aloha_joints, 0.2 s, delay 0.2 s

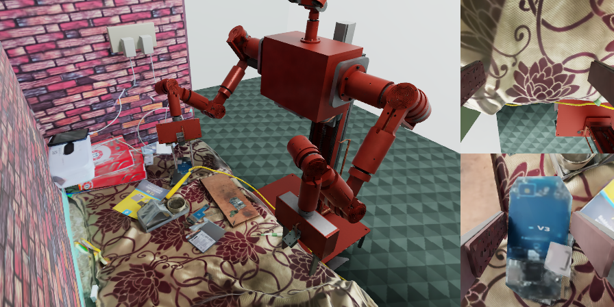R joints 140 -100 -82 -77 12 118 -64, 446 -153 108, 12 40 -91, 95 -30 -1, 58. L joints -122 -87 104 -111 -14 141 -21, 392 411 121, -1 2 -100, -1 -100 -2, 94. Camera 819 717 793, -46 -68 -56, -83 56 0
[-2.127, -1.519, 1.814, -1.932, -0.250, 2.463, -0.368, 1.00, 2.451, -1.753, -1.425, -1.338, 0.206, 2.063, -1.124, 0.62]

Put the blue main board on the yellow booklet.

[-2.130, -1.515, 1.811, -1.931, -0.252, 2.462, -0.365, 1.00, 2.575, -1.803, -1.459, -1.218, 0.200, 2.036, -1.046, 0.49]
